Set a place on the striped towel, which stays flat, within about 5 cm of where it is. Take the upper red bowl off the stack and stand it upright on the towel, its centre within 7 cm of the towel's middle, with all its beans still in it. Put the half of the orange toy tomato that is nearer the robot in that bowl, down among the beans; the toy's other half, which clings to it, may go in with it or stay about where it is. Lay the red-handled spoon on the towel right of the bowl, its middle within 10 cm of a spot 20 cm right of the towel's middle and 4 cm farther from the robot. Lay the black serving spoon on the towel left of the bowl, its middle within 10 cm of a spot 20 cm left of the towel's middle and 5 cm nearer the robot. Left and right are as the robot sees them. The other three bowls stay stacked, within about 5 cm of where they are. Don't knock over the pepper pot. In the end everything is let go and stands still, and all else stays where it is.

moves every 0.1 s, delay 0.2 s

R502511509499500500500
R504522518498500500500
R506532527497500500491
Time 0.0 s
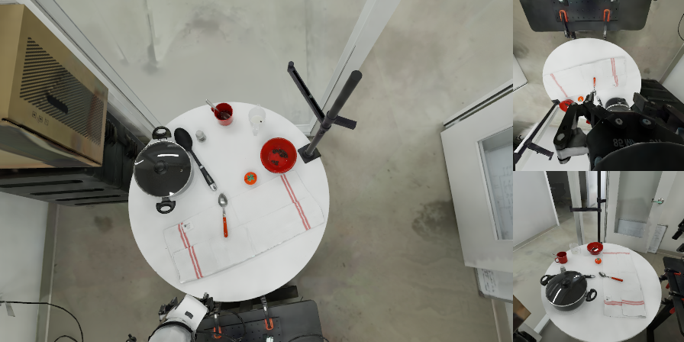C578 R447754210501597524401504486087e492678083

R509539535496501500491
R510542539496500500493
R509531532497500499500
R508531532497499499495
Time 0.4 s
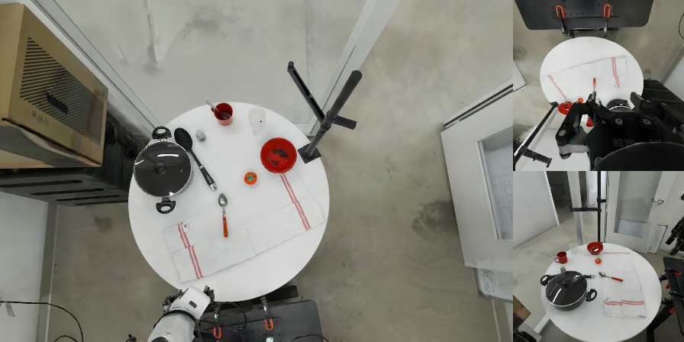C578 R448760213500597523401503487078e490674088

R507530533497499499495
R508532538497499500495
R507525532497499500500
R507527534497499500494
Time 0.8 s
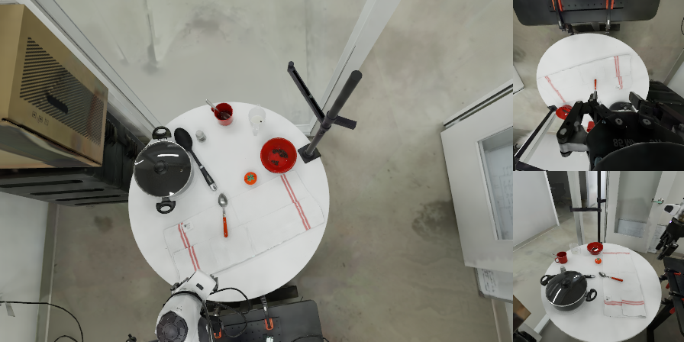C578 R450771221500598519401503488073e485667102

R507529536497499499494
R508534540497499499500
R506527533497499500500
R506530535497499500495
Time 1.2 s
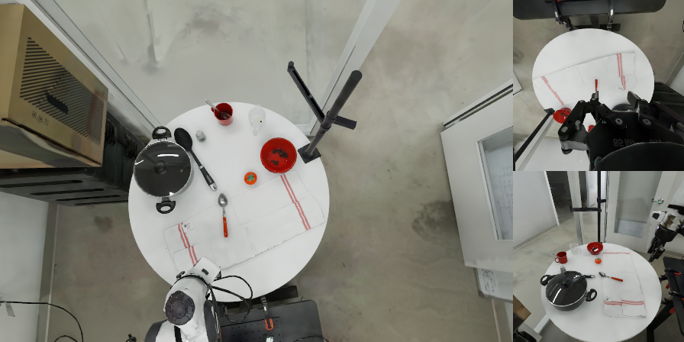C578 R452779228500599516401502489067e483663116

R507532536497499500495
R508536539497499500500
R507529533
R507532534498498500495
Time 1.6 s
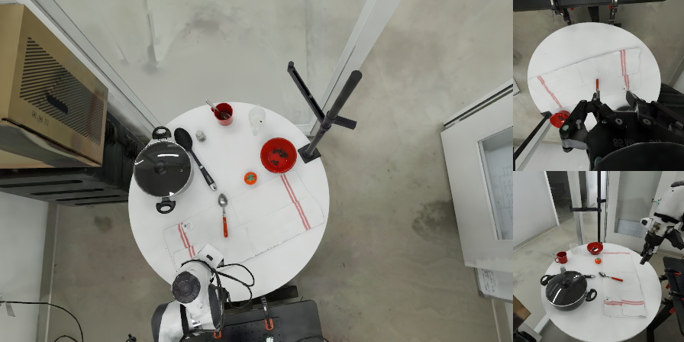C578 R454788235500599513401502489062e480662131

R507534535498498500495
R508537538498499500500
R507530532
R507532533498499500500
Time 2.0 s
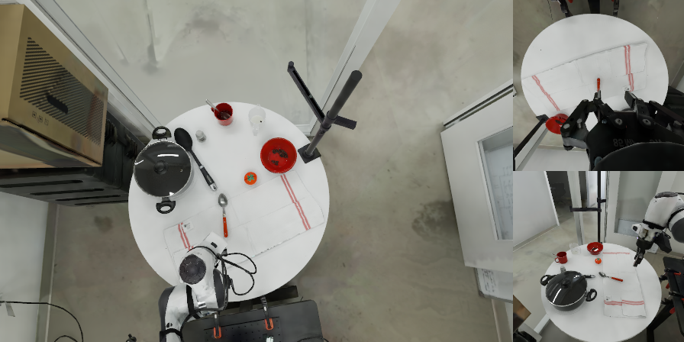C578 R455797242500600510401501489057e480663145

R507535534
R507538537498499500500
R506531531
R507534532499499500493
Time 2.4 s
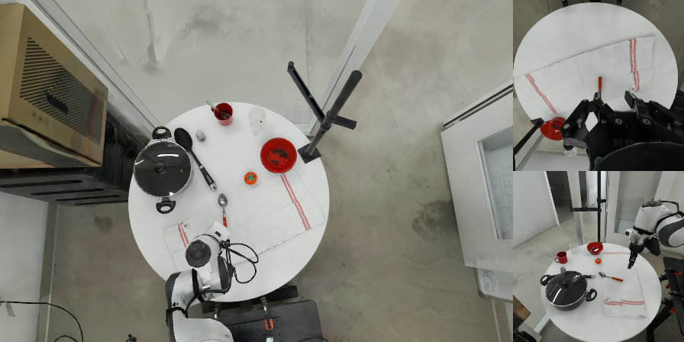C578 R457806249500600507401501489057e479666158

R507536533499499500493
R508540536499499500495
R507532530
R507533531499499500500
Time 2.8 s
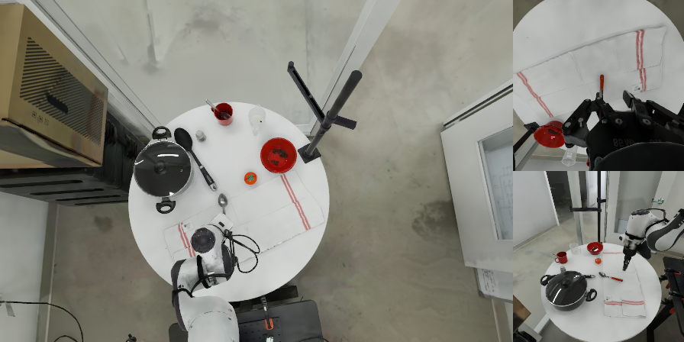C578 R458816255500600504400500490050e479672170

R506531529
R506529529499498500500
R506527527
R506523524
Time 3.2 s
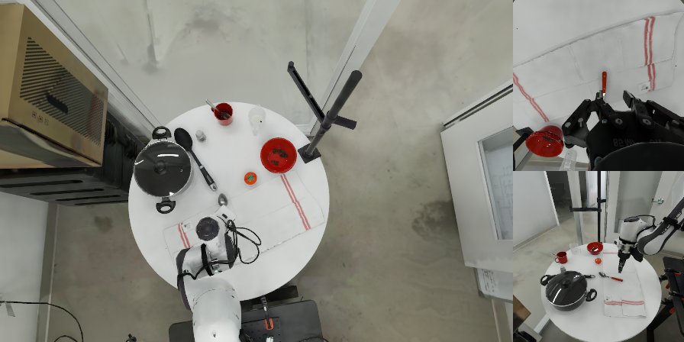C578 R459824260500600502400500491051e479677180

R506519521500498499494
R506515519500498499494
R505512517
R505510515
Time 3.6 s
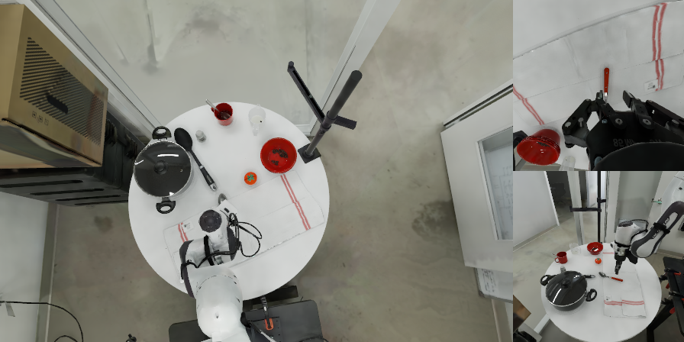C578 R460832266500600500400500491047e479683187

R505509513
R505509512
R505508512
R505506510
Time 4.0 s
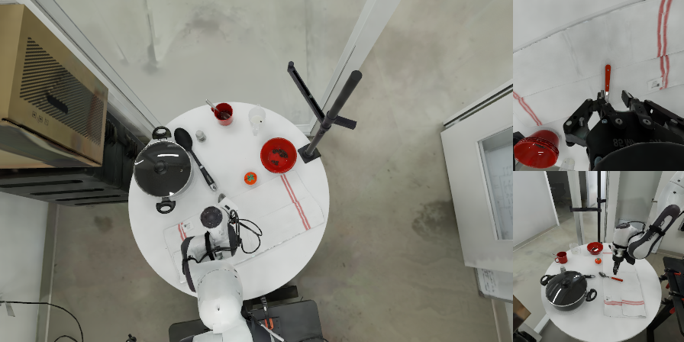C578 R460835268500600500400500491044e479686190

R505504509
R504502508
R504501507
R504500507
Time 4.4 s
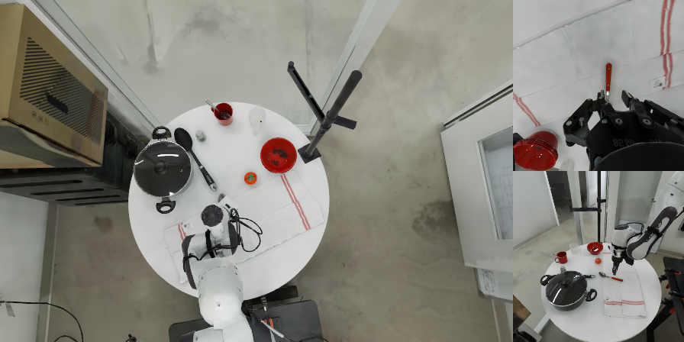C578 R461836269500600499400500491044e479688191

R504500505
R503500503
R501501501
R500500500
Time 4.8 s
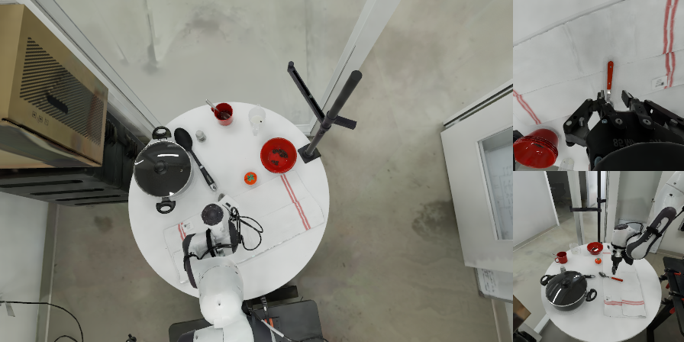C578 R461836271500600500401500489044e479688192

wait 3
R499510501
R498520503
R497531504
R497538506
R497538506
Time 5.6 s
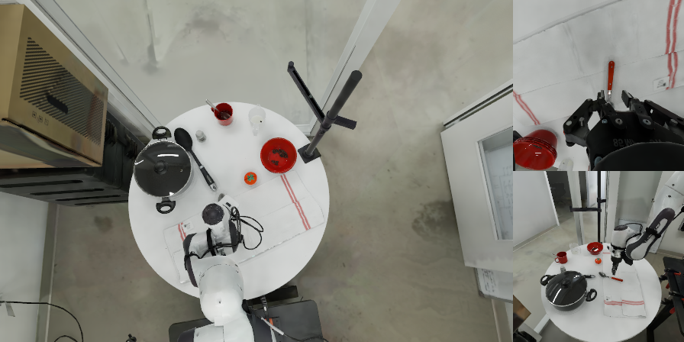C578 R462839271500600500401500489044e479690193

R497535506
R497530506
R498526505
R498517505
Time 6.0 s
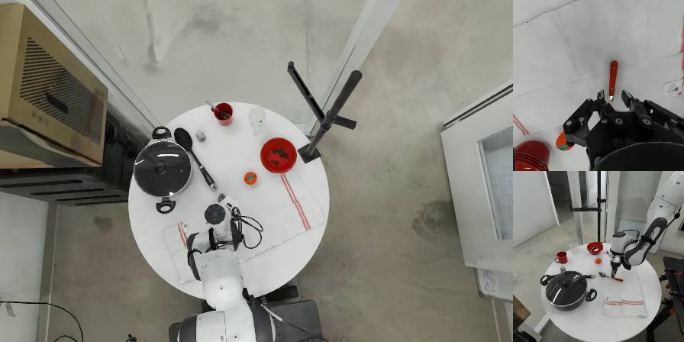C578 R461848271500600499401500488044e479696198

R498510504
R498504504
R498500503
R498499502
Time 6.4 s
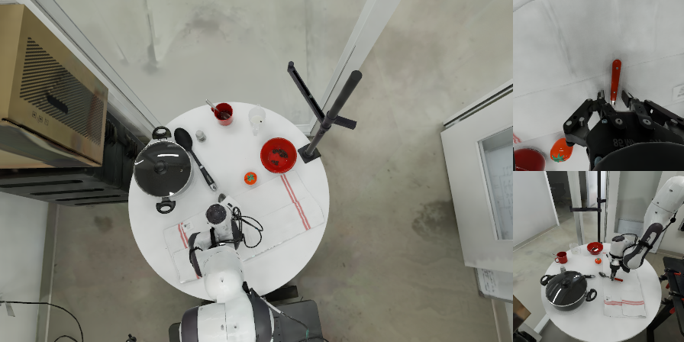C578 R461855271499600499401499488044e479701201

R498499501
R498499501500501499460
R499500500500501500460
R499500500500501500460
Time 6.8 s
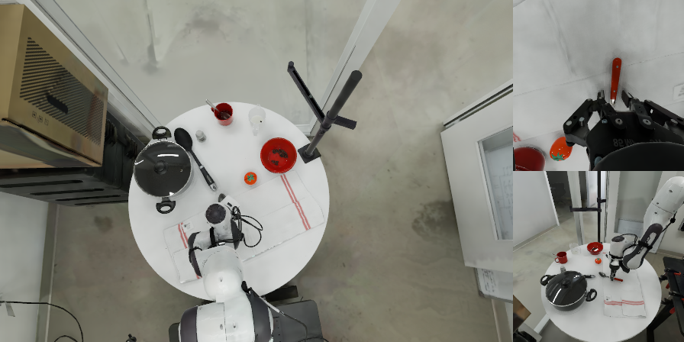C578 R461855272500600500401500488044e478701201

R500500499500501500469
R501500499500501500478
R501500498500501500487
R501500498500500500487
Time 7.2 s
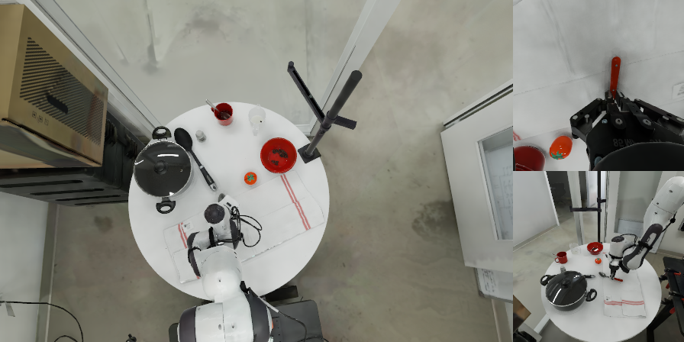C578 R460854273500600500401500488014e477701201

R501500498500500500487
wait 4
R501489491
R503478484
R506461471
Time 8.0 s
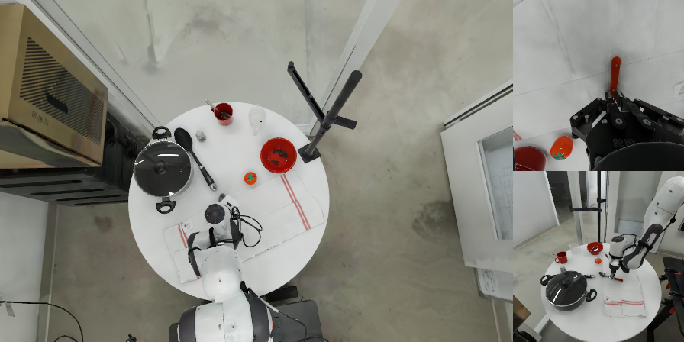C578 R461855273500600500401500489013e478701201

R509445463
R509440462
R509441464
R507457472
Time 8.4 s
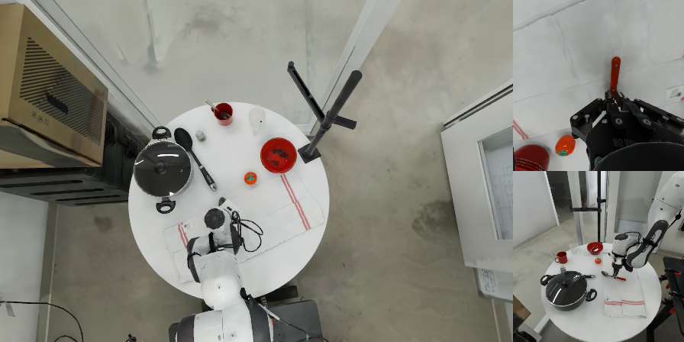C578 R462850268500600500401500488013e478696198

R504472480
R501484487
R499490492
R499493495
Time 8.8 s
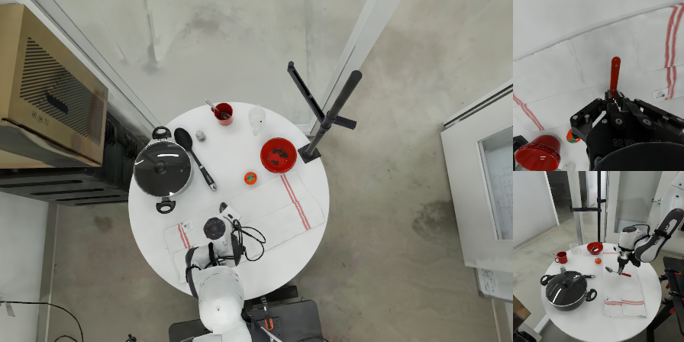C578 R464838261501600502401501489013e479685188

R499493497
R500493498
R500495498
R500497498
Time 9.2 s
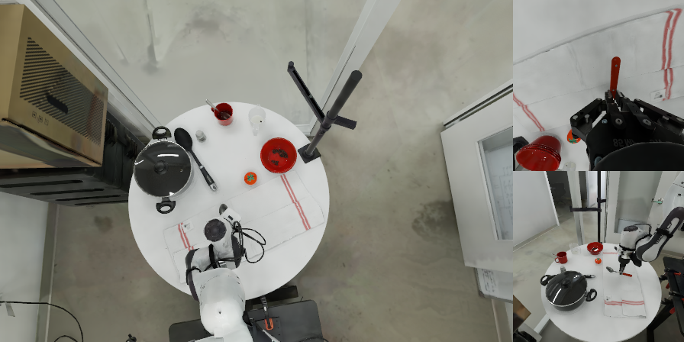C578 R464837259500600501401501489013e480684187

hold
hold
hold
hold
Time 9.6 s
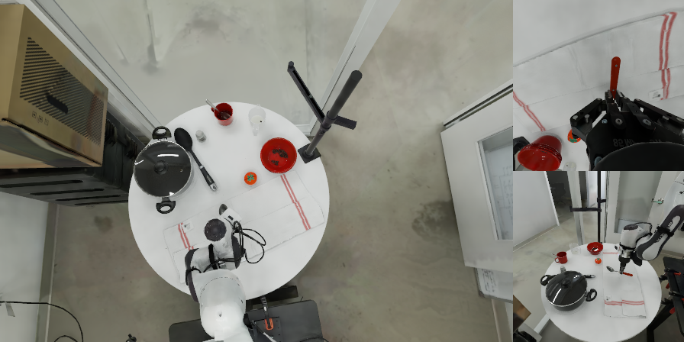C578 R464835259500600500401500489013e480683186

hold
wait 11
R513501507500498500490
R527501513500497500490
R539501519500495500490
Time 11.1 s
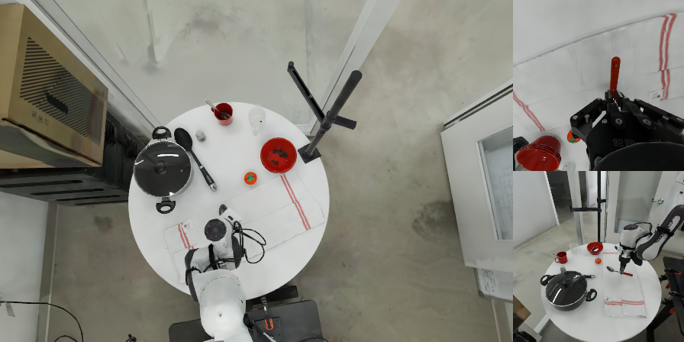C578 R464835259500600500401500489013e480683186

R546501523500495500490
R547502524499494500490
R533503520499495500490
R530505520499495500490
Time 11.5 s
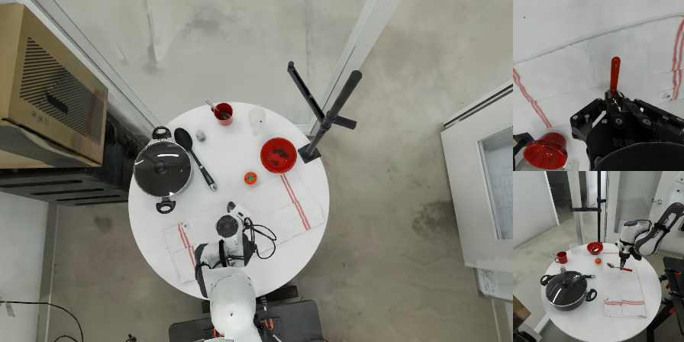C578 R473835262500600500401500485013e484683187

R530506521500495501490
R535506523500494501490
R529506520500495501490
R531507521500495501490
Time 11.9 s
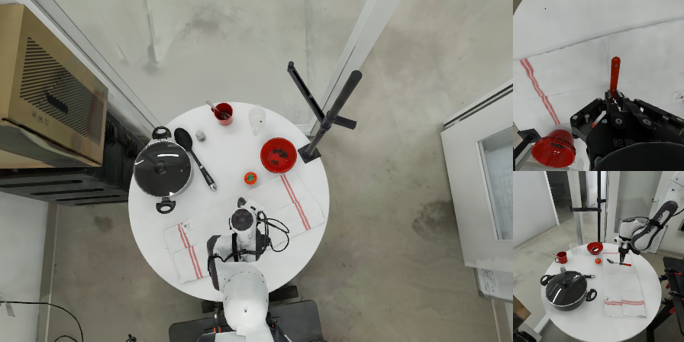C578 R487835267501600500402501479013e490685188

R531509522500495501490
R535510524499494501490
R528509521499495501490
R530511522500495501490
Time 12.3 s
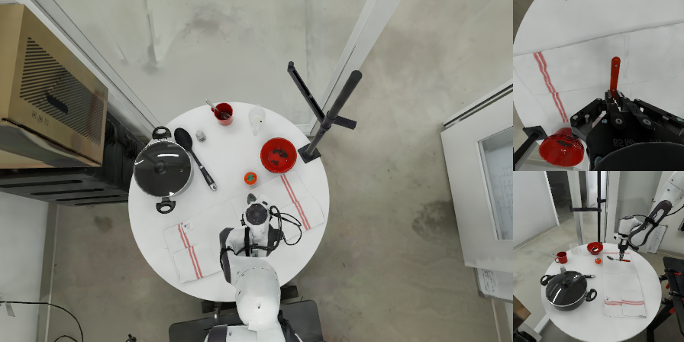C578 R498836271501600500403501475013e495688190

R531512523500495501490
R535513525500494500490
R528512521500495500490
R531512523500495500490
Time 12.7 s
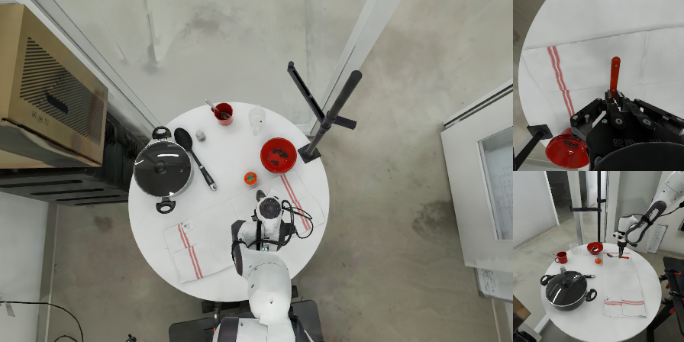C578 R508838275500600500405500470013e500692193

R533513523500494500490
R536513524500494500490
R529512521500495500490
R523518518500496500490
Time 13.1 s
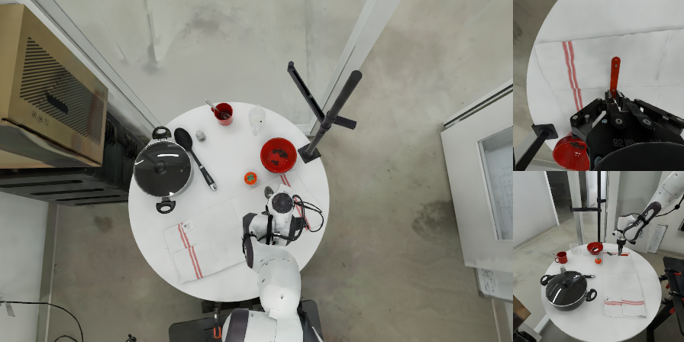C578 R518840280500600500406500466013e504696195

R515521516500497500490
R511523514500497500490
R508520512
R506519511
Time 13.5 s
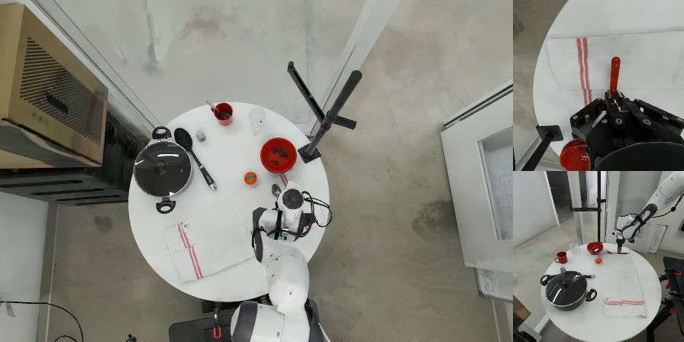C578 R526844283500600500407500463013e508701197

R504516509
R503514508
R502513507
R502513507
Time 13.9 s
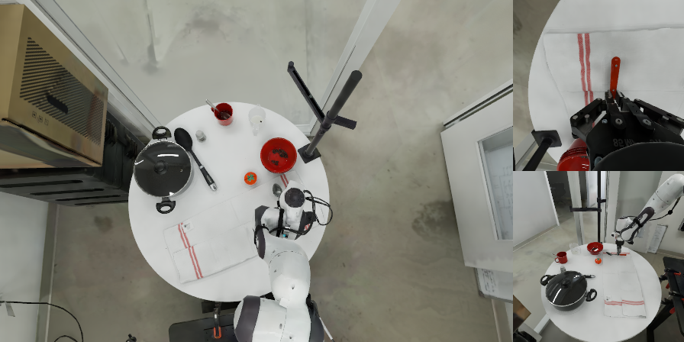C578 R527849284499600499407499462013e509706199

R502513507
R502512508
R503509508
R503507508
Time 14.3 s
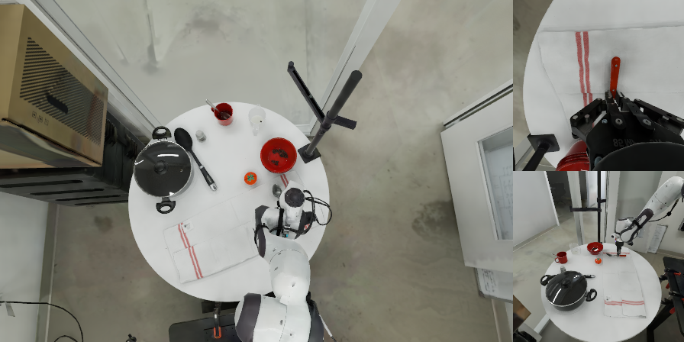C578 R527852284499600498407498463013e510708200

R503505508502498498521
R503503508502498498521
R503503507502498498521
R503503507502499498512
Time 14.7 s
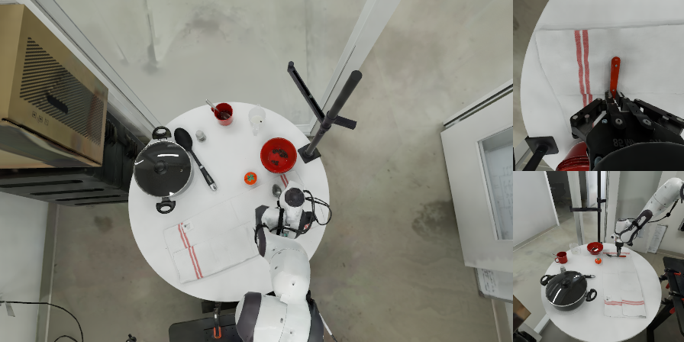C578 R527853284499600498407498462013e510709201

R502504506
R501504505
R500503503
R500501502
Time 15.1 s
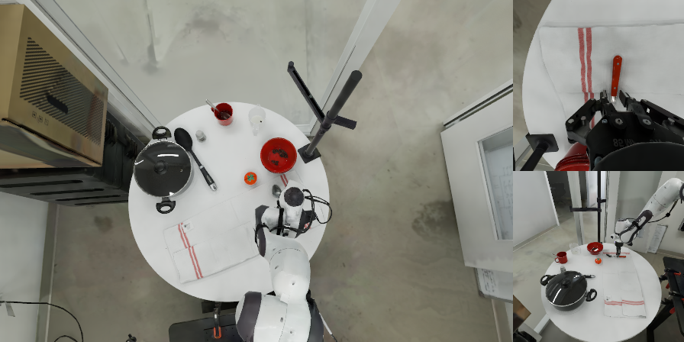C578 R527853285500600499408500460034e510709201

hold
hold
hold
hold
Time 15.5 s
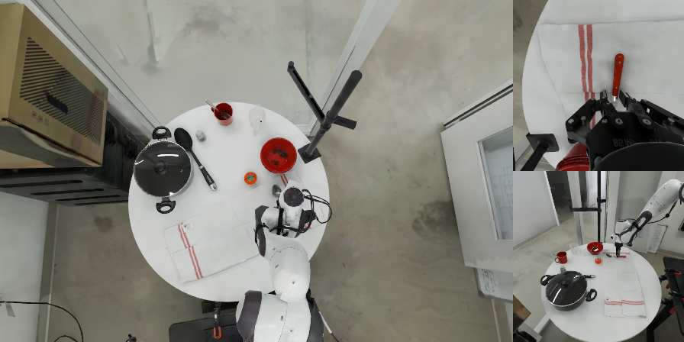C578 R528854286501600500408500461034e510710201

hold
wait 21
R499485500
R499471501
R497464508500493500500
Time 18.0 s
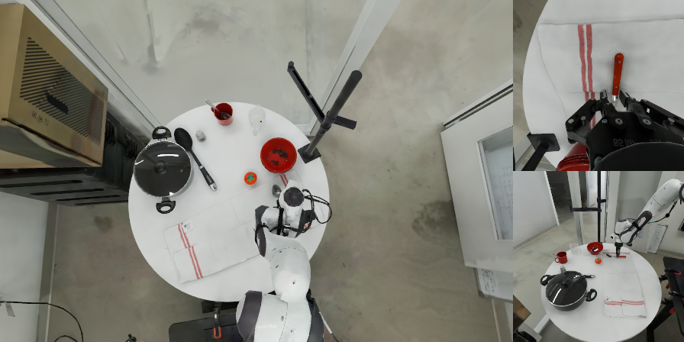C578 R527854286500600500408500462034e510710201

R494462513501486499500
R492467518501479498500
R491474522501475498500
R491479525501473498500
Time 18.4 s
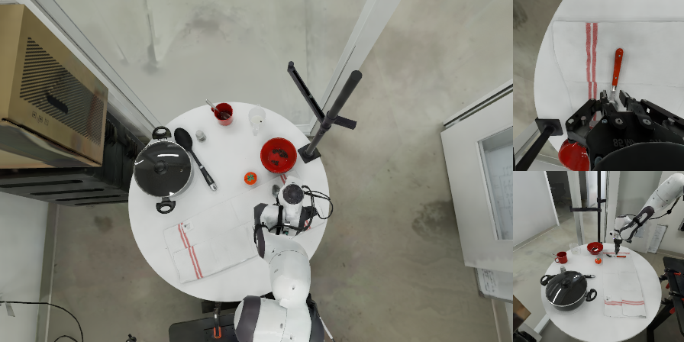C578 R527844290502600503411503455034e509705199

R493482529502472498500
R494483533502472498495
R495484534502472497495
R495487535502472497500
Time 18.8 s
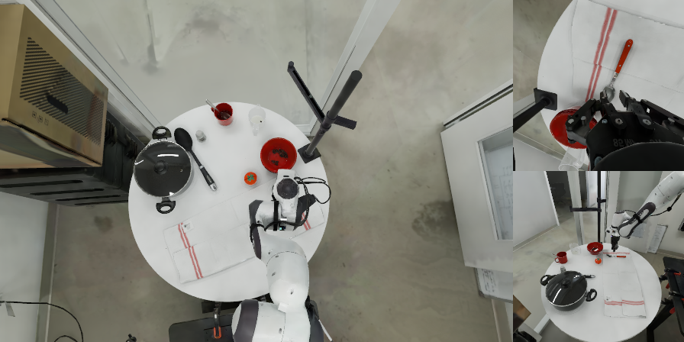C578 R523836297503600507425507434034e508703198

R494491536502472497500
R494497537502473498500
R495503536502474498500
R497508530501480499500
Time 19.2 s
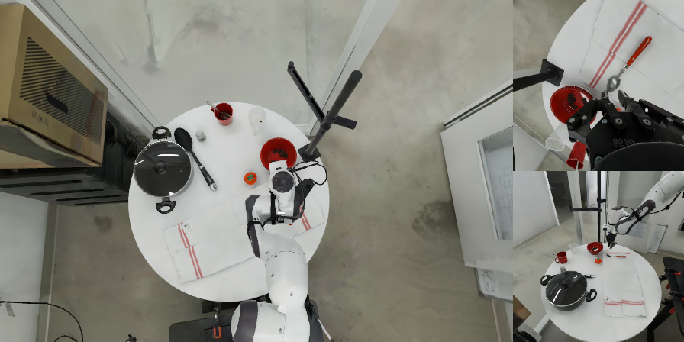C578 R520830305505599511446512417029e508703198

R498510527501483499500
R499511524500485500500
R499510523500486500500
R499509521500488500500
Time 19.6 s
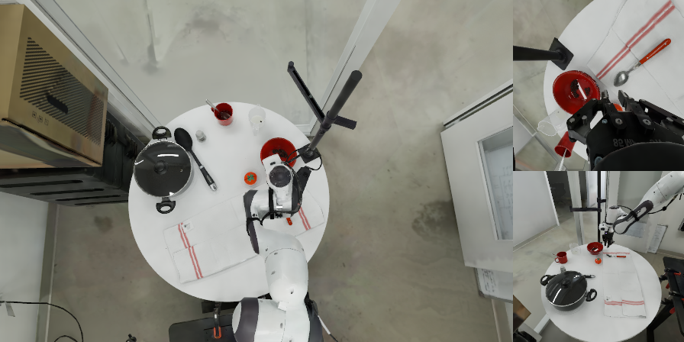C578 R519828312505599515464516408029e508706200

R500509519500490500500
R499509517500491500500
R499509517500491500500
R499509517500491500500
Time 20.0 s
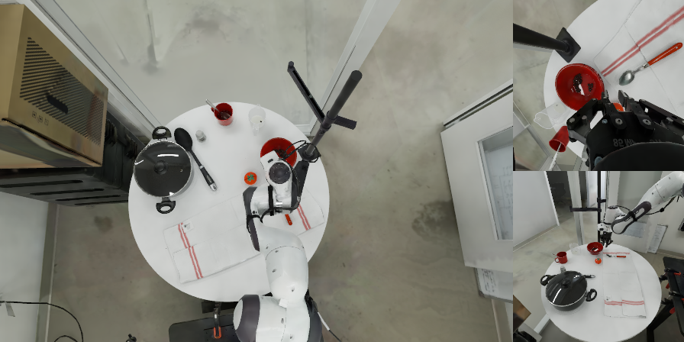C578 R518828315505599516473517405029e509709201

R500510514500493501500
R501510512499495501500
R501510509499497501500
R501510508
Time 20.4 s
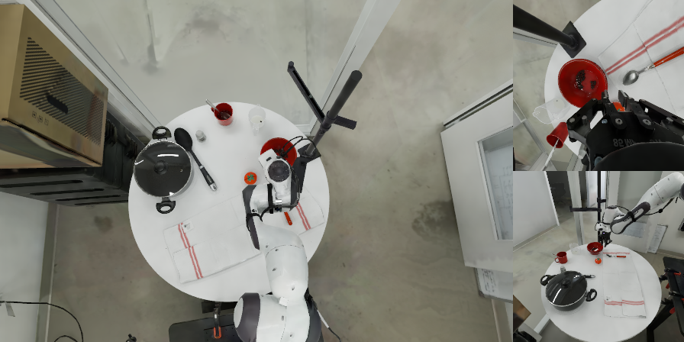C578 R517828318504598518481518404029e509711202

R501509507
R501509507
R501508507
R502505507
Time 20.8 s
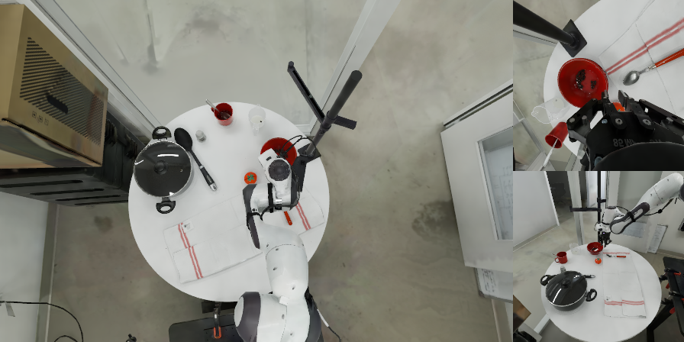C578 R517829319504598517482517403029e509712203

R501501505
R501498503
R500497501
R499497500
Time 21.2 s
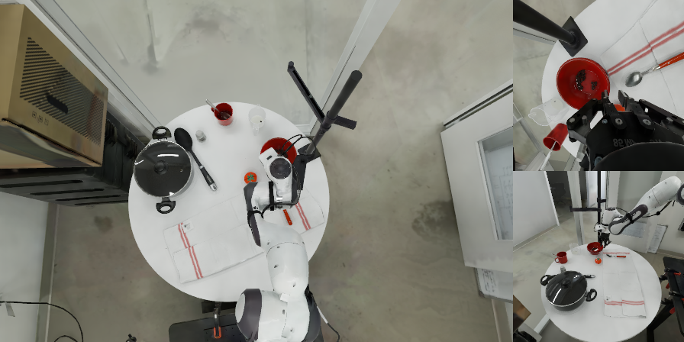C578 R518831320503599517483517403029e510715204

R499498498
R499499498
R499499497
R499499497
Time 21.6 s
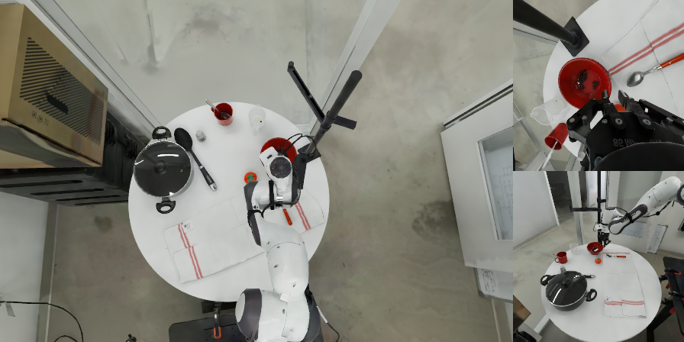C578 R518831321503599517483517403029e510715204

R499499497
R499499497
R499499497
R499499497
R499499497
R499499498
R500498498
R500498499
R500498499
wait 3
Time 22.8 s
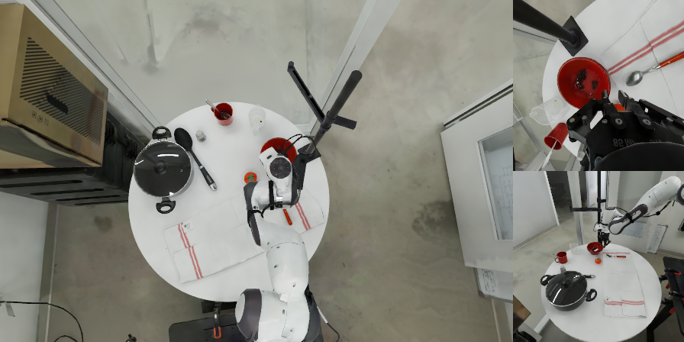C578 R517831321503599517483517403029e509715204

hold
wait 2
R502510503
R501519505
R501525507
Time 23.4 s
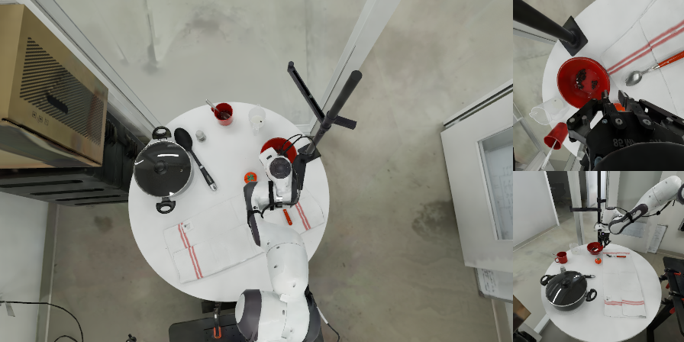C578 R517830320503599517483517403029e509715204

R500530509
R499525512
R499518515
R499511516503499500500
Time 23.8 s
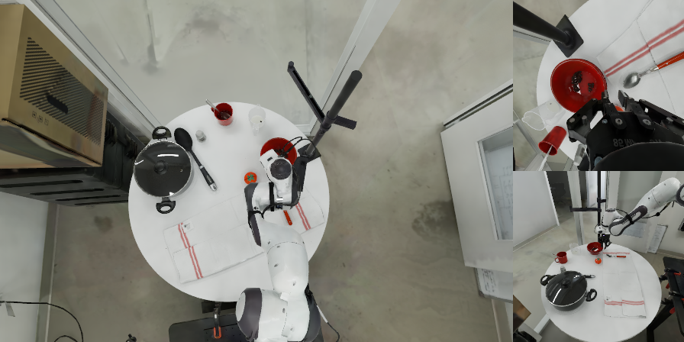C578 R518834318503599515483515403029e510716204

R500507516503499499500
R500506516503499499500
R500506514503500499500
R501505511502500500471
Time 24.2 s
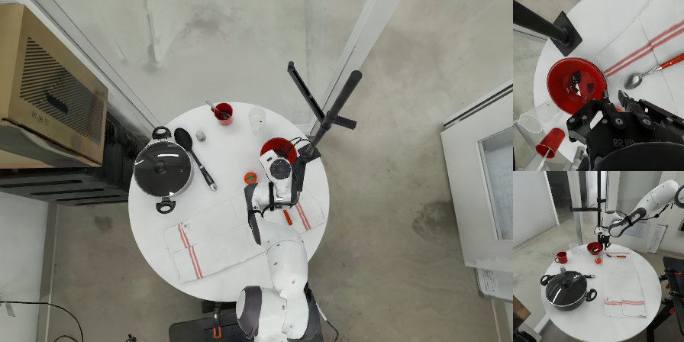C578 R517837319503599515483515403029e510719205

R502502507502500500471
R503500504501500500474
R502498501500500500484
R501497499500500500494
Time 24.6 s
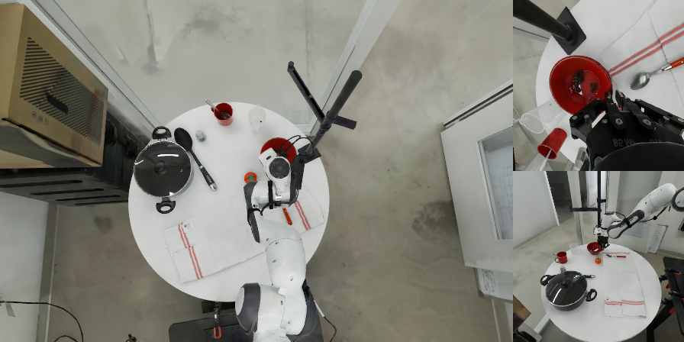C578 R517839322503599517483517403011e509722206

R500497498
R500497498
R500497498
R500497498
